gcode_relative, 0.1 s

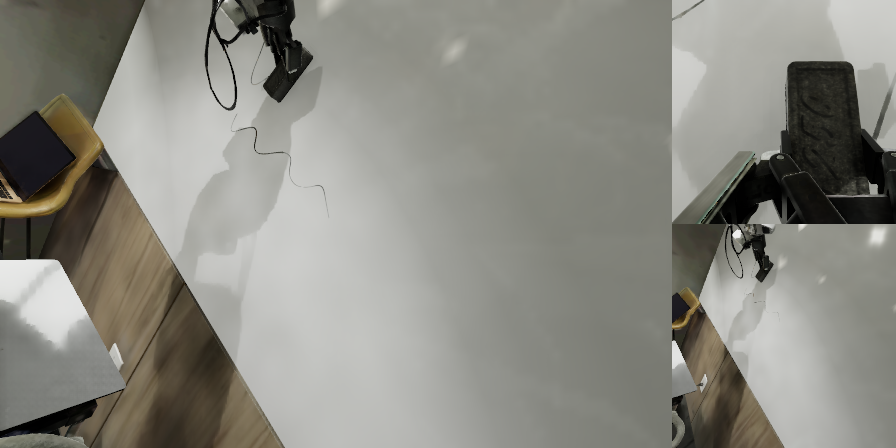R 661 221 578, 79 12 -60, 0 98 19, 49. Camera 139 -410 537, 84 48 -24, 53 -65 55

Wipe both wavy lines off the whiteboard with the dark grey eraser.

G91 G1 X0.2 Y14.3 Z-0.8 A0.8 B-0.2 C0.0 S8.8
